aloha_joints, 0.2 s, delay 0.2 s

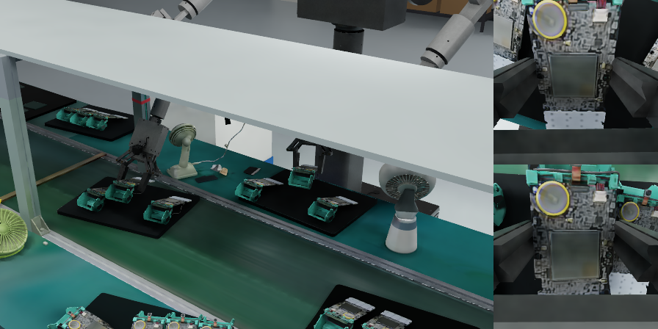R joints 142 -69 -131 -53 28 56 28, 694 -301 76, 59 2 -81, 20 -97 12, 65. L joints 41 99 -5 -85 -32 101 -125, 312 88 96, 30 13 -94, 31 -95 -4, 65. Camera 1783 984 934, -71 -55 -43, -61 79 0
[0.709, 1.730, -0.079, -1.488, -0.558, 1.765, -2.175, 0.87, 2.470, -1.200, -2.286, -0.927, 0.496, 0.971, 0.483, 0.87]

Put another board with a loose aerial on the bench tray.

[0.702, 1.629, -0.033, -1.663, -0.537, 1.748, -2.051, 0.73, 2.470, -1.200, -2.286, -0.927, 0.496, 0.971, 0.483, 0.74]
